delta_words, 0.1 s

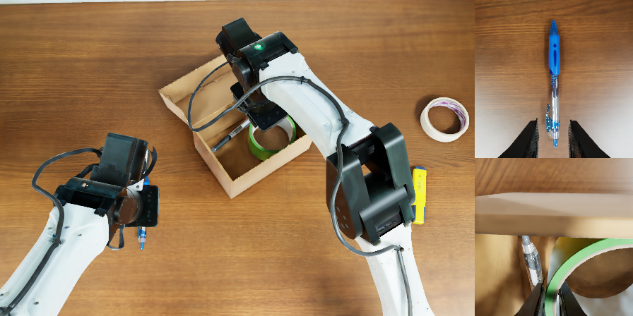R 54 853 413, 4 99 12, 55 8 -83, 10. L -167 829 226, 0 97 26, 100 0 0, 20. Camera 916, 1 93 36, 100 -1 0

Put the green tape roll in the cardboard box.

R right 4 down 10 away 3 tipnear 1 ccw 1 tipright 1 close 10 L right 0 tipaway 0 close 1
